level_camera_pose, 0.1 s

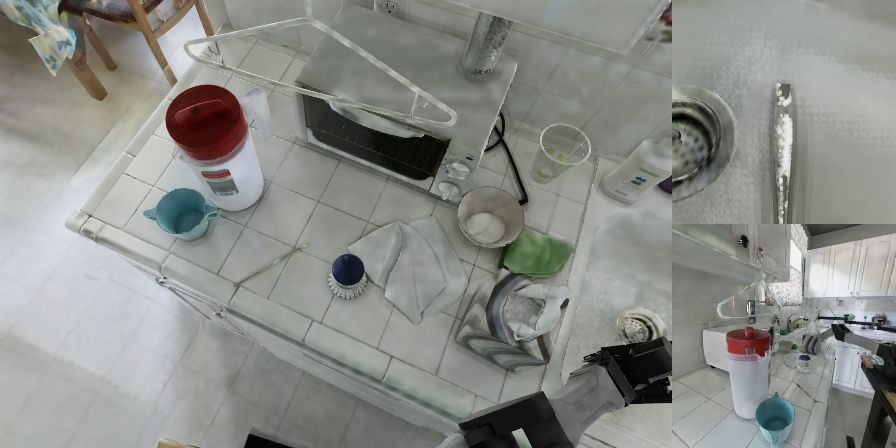R 580 933 74, 76 65 4, 3 1 -100, 55. Camera 800, -1 91 41, 100 1 0
R645733268576565504503501400055

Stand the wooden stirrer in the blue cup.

R644735268574567504504501400055
